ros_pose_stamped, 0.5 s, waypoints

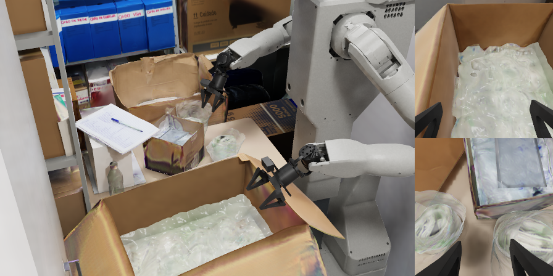R 404 -255 218, 49 39 -78, 62 -79 -1, 49. L 436 405 301, 86 8 -50, 9 -100 1, 89. Camera 905 1509 1391, -22 -78 -59, -96 27 0
right_pose: {position: {x: 0.4036, y: -0.2553, z: 0.2180}, orientation: {x: -0.892, y: -0.305, z: -0.312, w: 0.112}}
right_gripper: {position: 0.0487}
left_pose: {position: {x: 0.4364, y: 0.4046, z: 0.3010}, orientation: {x: -0.866, y: -0.041, z: -0.498, w: 0.020}}
left_gripper: {position: 0.0890}

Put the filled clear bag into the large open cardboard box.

right_pose: {position: {x: 0.3957, y: -0.2788, z: 0.1918}, orientation: {x: -0.836, y: -0.437, z: -0.296, w: 0.150}}
right_gripper: {position: 0.0496}
left_pose: {position: {x: 0.4364, y: 0.4045, z: 0.3011}, orientation: {x: -0.866, y: -0.041, z: -0.498, w: 0.020}}
left_gripper: {position: 0.0889}
